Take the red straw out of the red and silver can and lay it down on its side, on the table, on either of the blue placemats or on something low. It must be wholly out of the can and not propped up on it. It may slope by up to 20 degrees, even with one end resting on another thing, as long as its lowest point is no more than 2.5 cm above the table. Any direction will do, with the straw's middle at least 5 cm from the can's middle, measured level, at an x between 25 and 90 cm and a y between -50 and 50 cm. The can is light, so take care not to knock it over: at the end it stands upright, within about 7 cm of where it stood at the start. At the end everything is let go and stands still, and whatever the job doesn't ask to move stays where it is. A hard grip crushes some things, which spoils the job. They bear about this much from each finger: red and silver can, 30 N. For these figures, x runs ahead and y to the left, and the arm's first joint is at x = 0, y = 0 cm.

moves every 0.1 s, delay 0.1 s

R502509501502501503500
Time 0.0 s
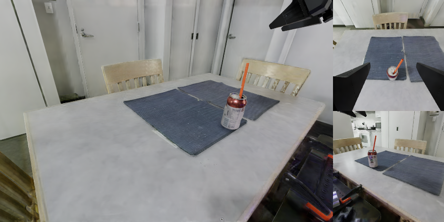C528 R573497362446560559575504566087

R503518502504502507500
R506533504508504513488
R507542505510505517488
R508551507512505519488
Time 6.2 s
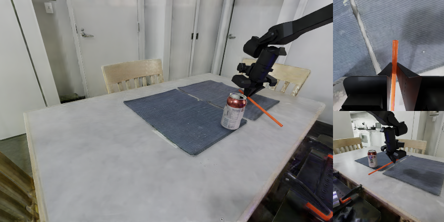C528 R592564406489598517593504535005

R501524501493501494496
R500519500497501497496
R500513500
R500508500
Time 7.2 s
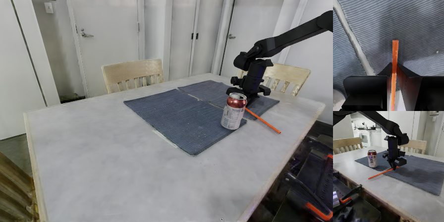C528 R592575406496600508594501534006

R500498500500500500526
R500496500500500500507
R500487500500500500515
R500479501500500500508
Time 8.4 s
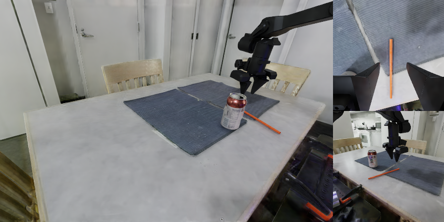C528 R592558406496600507594501534050

hold
hold
hold
hold
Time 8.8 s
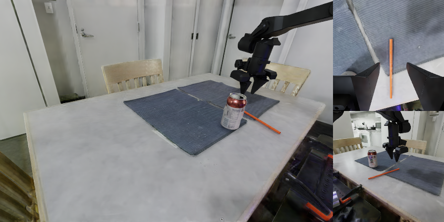C528 R592558406496600507594501534050

hold
hold
hold
hold
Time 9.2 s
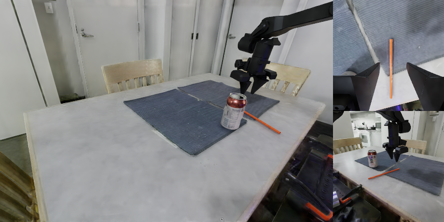C528 R592558406496600507594501534050

hold
hold
hold
hold
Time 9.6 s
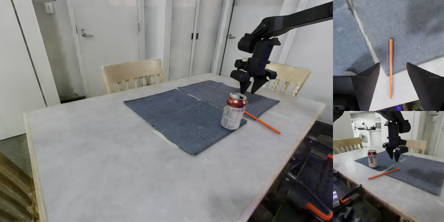C528 R592558406496600507594501534050

done
